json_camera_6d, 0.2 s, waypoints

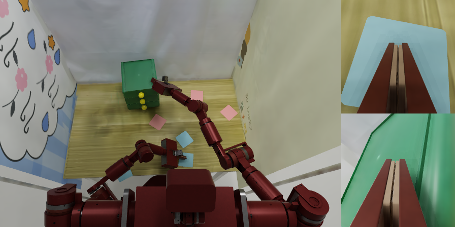R -88 -173 1249, -69 -49 54, 61 2 79, 0. L 70 241 1300, 74 31 59, 3 87 -50, 0. Camera 1313, 1 -40 -92
{"right": {"position": [-0.088, -0.173, 1.249], "rotation": [0.396, -0.873, -0.285, 0.609, 0.017, 0.793], "gripper": 0.000}, "left": {"position": [0.070, 0.241, 1.300], "rotation": [0.670, -0.390, -0.632, 0.032, 0.865, -0.501], "gripper": 0.000}}

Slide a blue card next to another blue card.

{"right": {"position": [-0.088, -0.173, 1.249], "rotation": [0.397, -0.872, -0.286, 0.609, 0.017, 0.793], "gripper": 0.000}, "left": {"position": [0.087, 0.245, 1.301], "rotation": [0.670, -0.386, -0.634, 0.030, 0.868, -0.496], "gripper": 0.000}}
